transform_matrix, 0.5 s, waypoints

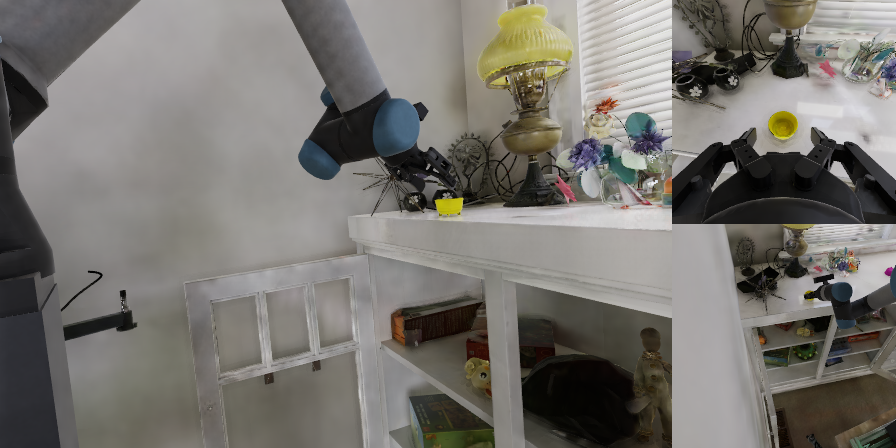R 727 183 455, 75 -3 -66, -4 -100 0, 85. Camera 109 -427 451, 51 85 -7, 85 -52 -8
matrix: 0.658 -0.037 0.752 0.727 -0.026 -0.999 -0.026 0.183 0.753 -0.002 -0.659 0.455; gripper: 0.085

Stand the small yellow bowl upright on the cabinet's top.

matrix: 0.656 -0.037 0.754 0.726 -0.027 -0.999 -0.025 0.184 0.754 -0.004 -0.657 0.458
